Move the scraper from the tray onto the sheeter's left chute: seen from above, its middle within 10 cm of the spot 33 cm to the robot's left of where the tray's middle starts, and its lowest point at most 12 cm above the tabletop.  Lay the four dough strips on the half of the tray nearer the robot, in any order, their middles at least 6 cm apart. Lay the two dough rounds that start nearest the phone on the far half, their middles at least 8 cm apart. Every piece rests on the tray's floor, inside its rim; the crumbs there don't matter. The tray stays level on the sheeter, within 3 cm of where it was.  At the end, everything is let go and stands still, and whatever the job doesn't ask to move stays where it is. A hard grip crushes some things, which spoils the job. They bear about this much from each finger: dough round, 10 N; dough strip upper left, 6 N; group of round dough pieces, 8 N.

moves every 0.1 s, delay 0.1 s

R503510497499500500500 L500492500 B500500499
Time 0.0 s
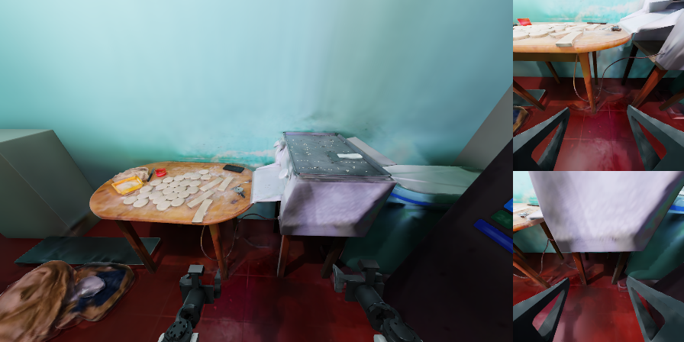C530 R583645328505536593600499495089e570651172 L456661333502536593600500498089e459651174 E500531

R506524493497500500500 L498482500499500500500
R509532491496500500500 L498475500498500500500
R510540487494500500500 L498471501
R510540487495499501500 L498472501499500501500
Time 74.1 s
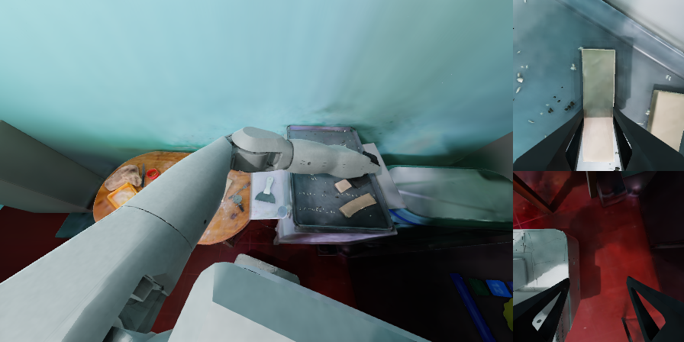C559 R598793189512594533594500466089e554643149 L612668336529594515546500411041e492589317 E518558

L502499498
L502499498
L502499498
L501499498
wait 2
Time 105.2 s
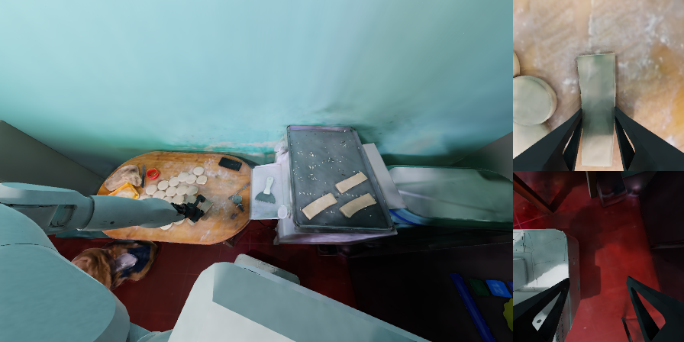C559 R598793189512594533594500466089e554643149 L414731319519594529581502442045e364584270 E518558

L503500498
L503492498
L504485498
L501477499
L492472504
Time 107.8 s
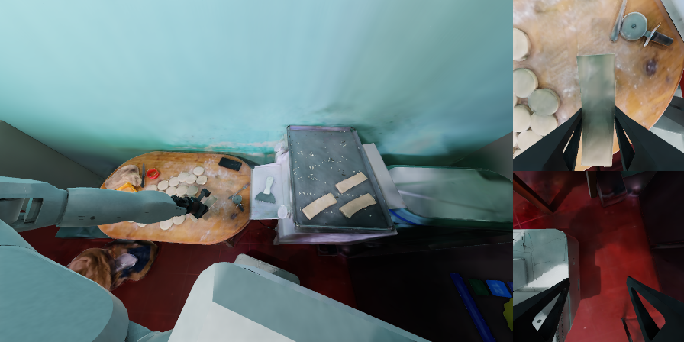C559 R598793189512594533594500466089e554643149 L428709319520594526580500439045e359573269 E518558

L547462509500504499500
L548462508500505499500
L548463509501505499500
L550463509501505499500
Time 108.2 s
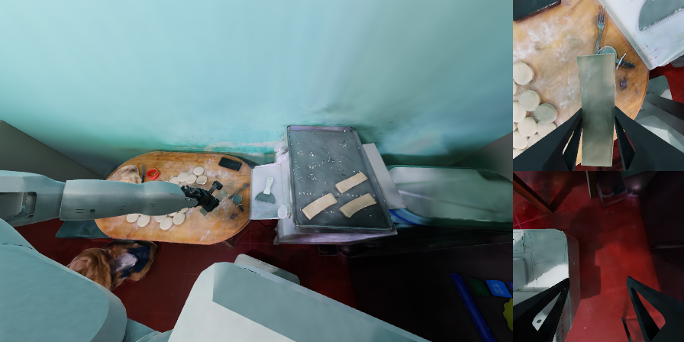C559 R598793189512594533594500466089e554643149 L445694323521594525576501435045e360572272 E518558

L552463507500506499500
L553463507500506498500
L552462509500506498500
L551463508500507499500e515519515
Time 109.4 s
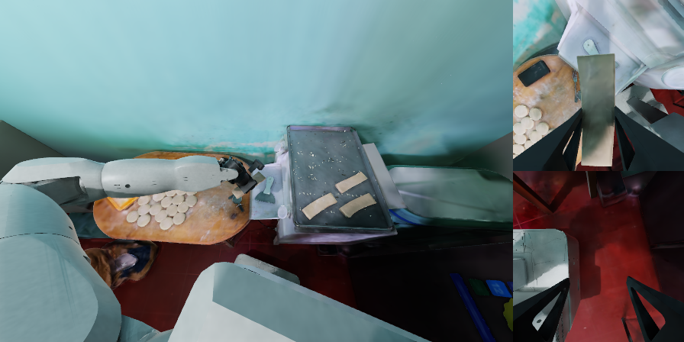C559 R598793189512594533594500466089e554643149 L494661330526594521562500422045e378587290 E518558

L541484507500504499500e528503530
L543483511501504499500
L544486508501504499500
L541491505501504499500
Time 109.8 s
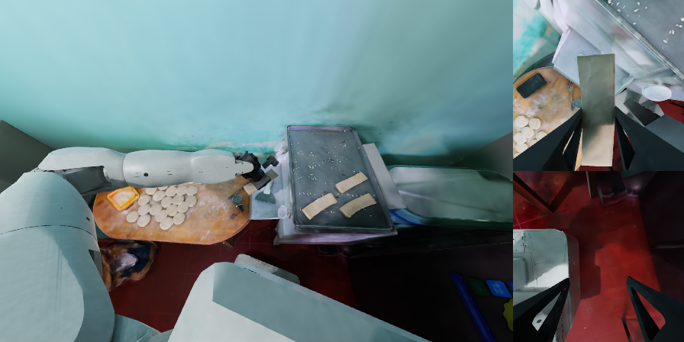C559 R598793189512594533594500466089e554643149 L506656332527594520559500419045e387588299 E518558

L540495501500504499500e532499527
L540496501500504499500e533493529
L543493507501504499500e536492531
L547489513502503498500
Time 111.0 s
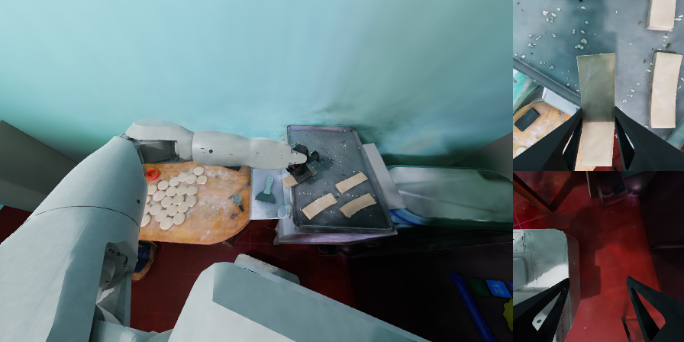C559 R598793189512594533594500466089e554643149 L550653336529594517549501413045e427586322 E518558

L539503499e540486515
L542496503500502499500
L543496507502502498500
L534507502
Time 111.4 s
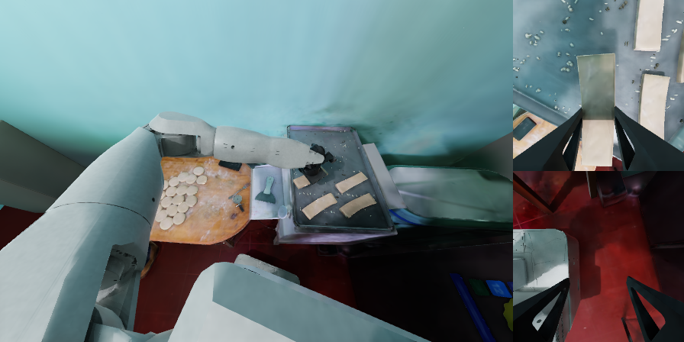C559 R598793189512594533594500466089e554643149 L566655337530594516546501411045e442584326 E518558

L521509498e522497503
L512514496e514498502
L509513500
L510509504
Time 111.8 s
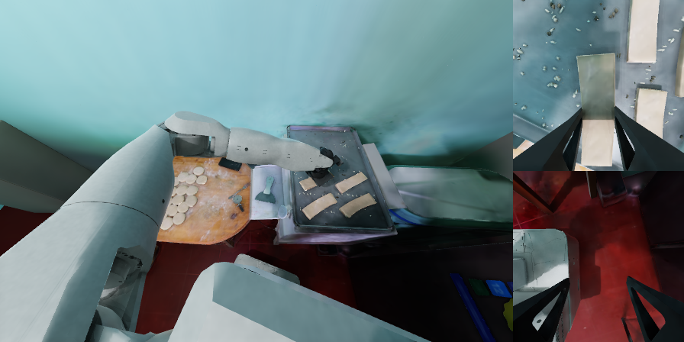C559 R598793189512594533594500466089e554643149 L570660336529595515545500411045e449584327 E518558

L507510500
L505510497
L503510496
L502507498
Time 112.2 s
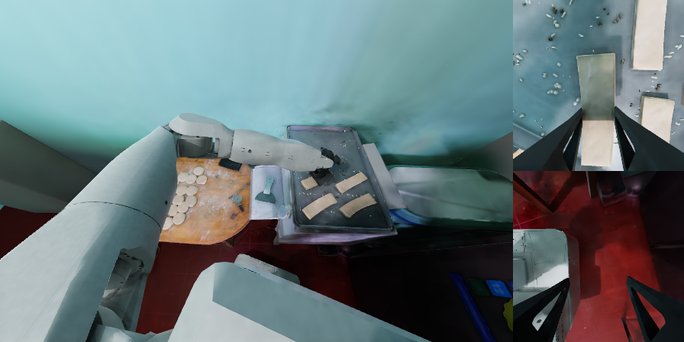C559 R598793189512594533594500466089e554643149 L572663337529594516546501411045e451586326 E518558

L503506498
L503507498
L503507498
L503505498
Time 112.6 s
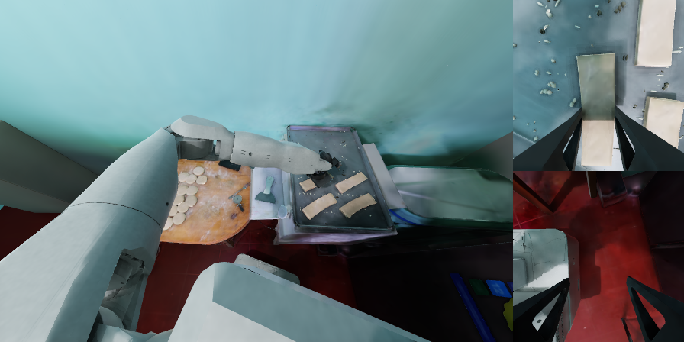C559 R598793189512594533594500466089e554643149 L572666337529594516546501411045e451587326 E518558

L503502499
L503500498
L503500498
L503500498
L503500498
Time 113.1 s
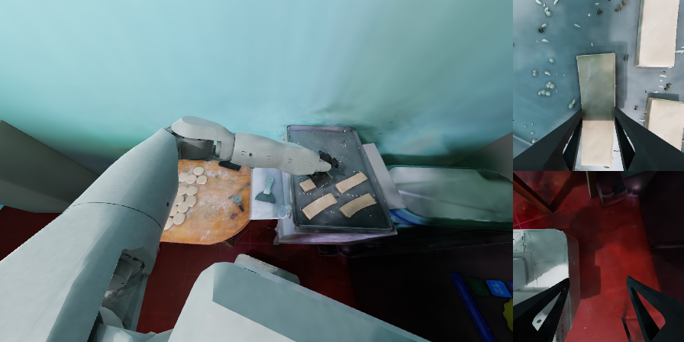C559 R598793189512594533594500466089e554643149 L572667337529594516546501411045e451587325 E518558

hold
hold
hold
hold
L500499500500500500540
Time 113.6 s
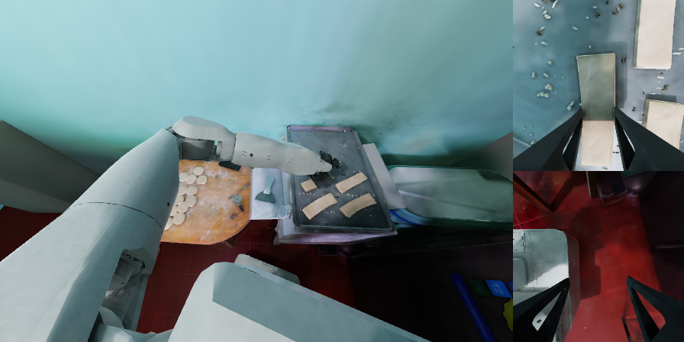C559 R598793189512594533594500466089e554643149 L573667337530594516545501411045e452587325 E518558

L500498501500500500540
L499487500499500500531
L499475500500500500511
L492467504
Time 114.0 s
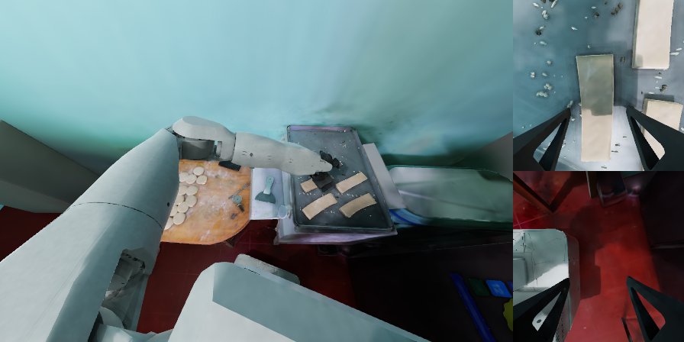C559 R598793189512594533594500466089e554643149 L573665336530594515546500411087e451587326 E518558

L485463511501499500500
L473475518500497500500
L466487521500496500500
L462496521500495501500
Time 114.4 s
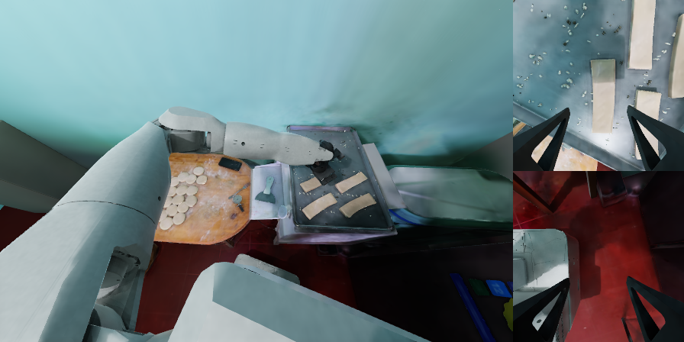C559 R598793189512594533594500466089e554643149 L568653340531594516547500412089e445581327 E518558

L461501519500495502500
L464500518500496501500
L465500518500496500500
L463500519500495501500
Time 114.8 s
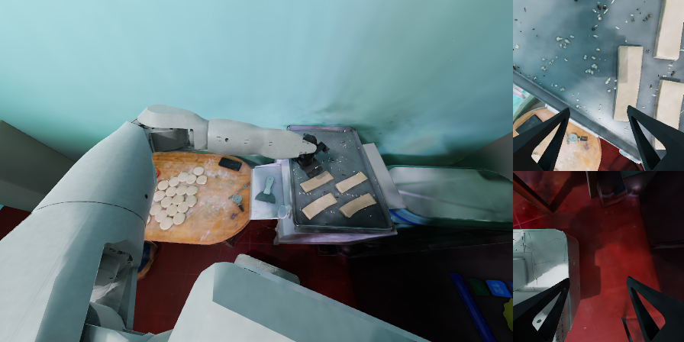C559 R598793189512594533594500466089e554643149 L553653348529594518553500415089e432579326 E518558

L462500519500494501500
L464499518500494500500
L465499517499494500500
L464499518500493500500
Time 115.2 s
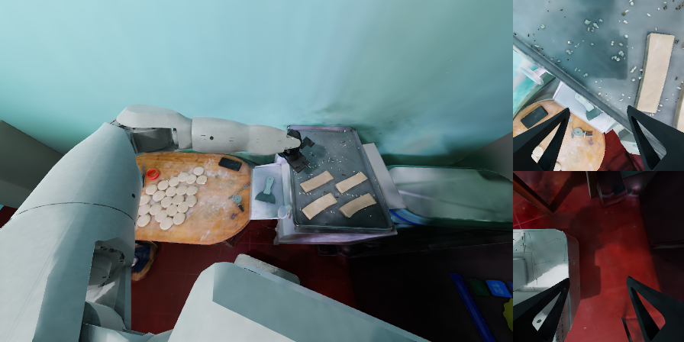C559 R598793189512594533594500466089e554643149 L540654356527594520559500419089e422577324 E518558

L464499518500493500500
L464500517500493500500
L464501517500493500500
L464502516500493500500
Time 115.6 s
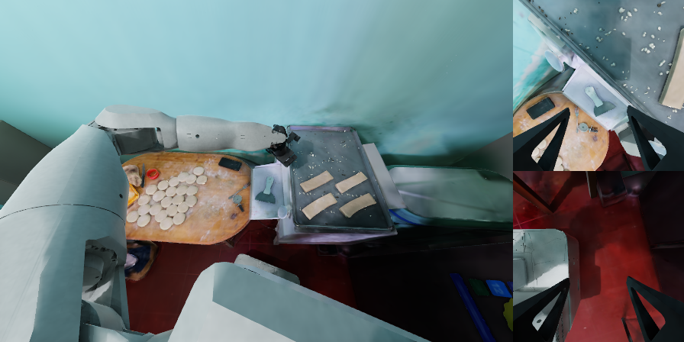C559 R598793189512594533594500466089e554643149 L529654362526594523565500424089e414576322 E518558

L463503514499493500500
L463504514499493500500e477503486
L463505514500492501500e478504486
L461510511499492501500
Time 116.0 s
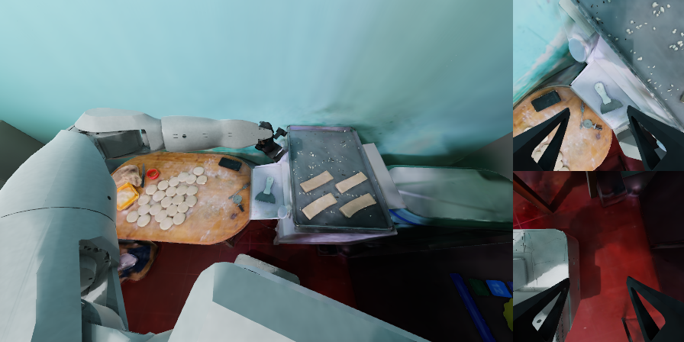C559 R598793189512594533594500466089e554643149 L515654369524593526573500432089e404575317 E518558

L461512510499493501500
L461510511499492501500
L461510511500492501500
L462511509500492500500
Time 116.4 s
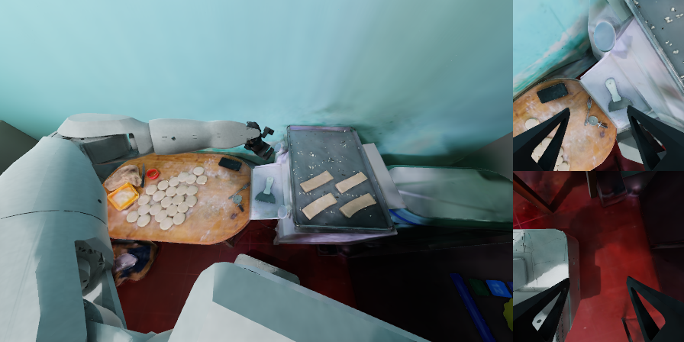C559 R598793189512594533594500466089e554643149 L502658374521594527579500439089e397576313 E518558

L461513508500492500500
L461514507499491501500e483505484
L462515507499492501500e484506485
L462518504499492501500
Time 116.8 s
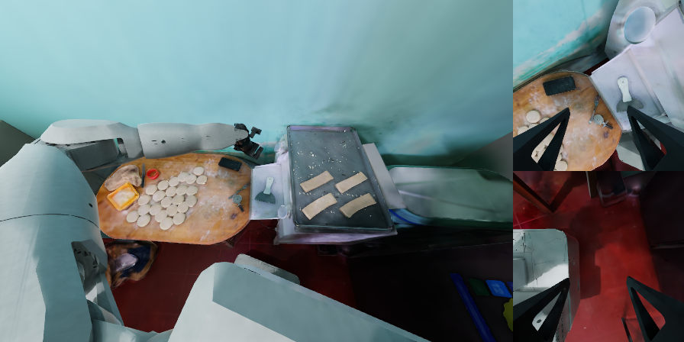C559 R598793189512594533594500466089e554643149 L490663377519594529585499447089e392576309 E518558

L461519503499492501500
L462515505500492501500
L462514505500492501500
L463515504499492500500
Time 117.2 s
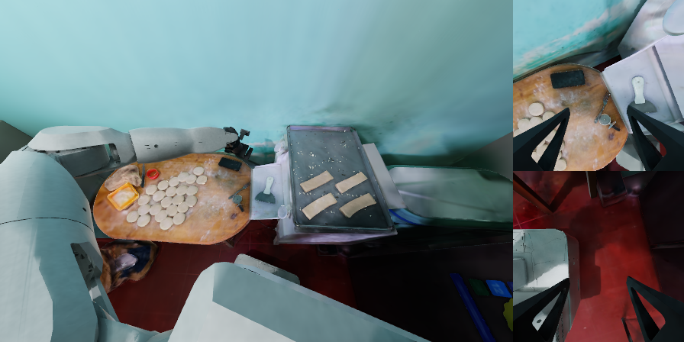C559 R598793189512594533594500466089e554643149 L475669380515594532590500457089e386577304 E518558

L462515505499492500500
L461515505499492501500
L462515504499492501500
L464515504500492500500e490504488
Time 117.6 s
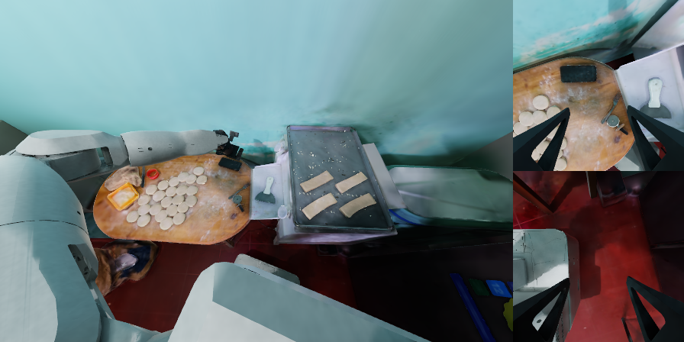C559 R598793189512594533594500466089e554643149 L462675383511594532594500467089e383578300 E518558

L463515504500492500500e491505487
L461518502499492501500
L460519502499493501500
L463515505499493500500
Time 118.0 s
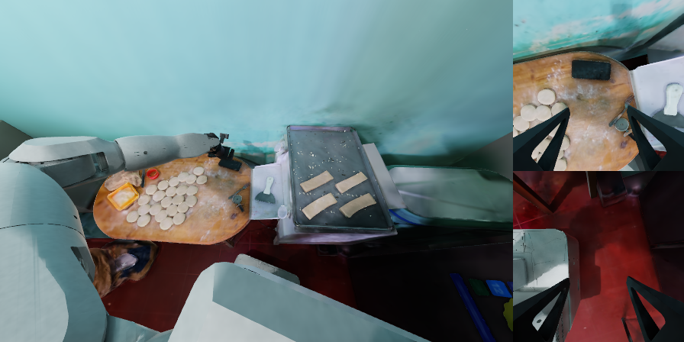C559 R598793189512594533594500466089e554643149 L449682386508594534597500477089e380579297 E518558

L463514505499493500500
L463514504500493501500
L462514504500493501500
L463515503499493500500
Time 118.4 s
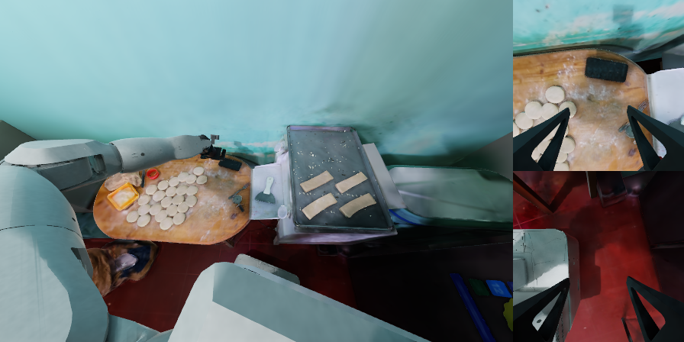C559 R598793189512594533594500466089e554643149 L436687388505594534599500485089e379580295 E518558

L463515504499493500500
L463514504500493501500
L463514504500494501500e498508493
L464515504499494500500e499509493
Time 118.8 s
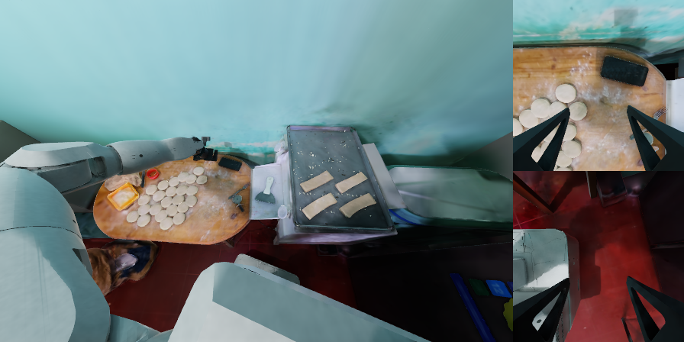C559 R598793189512594533594500466089e554643149 L425692391503594535600500493089e378581294 E518558

L462518501498495501500
L463520498498495501500
L469516502499496500500
L470517504499496500500
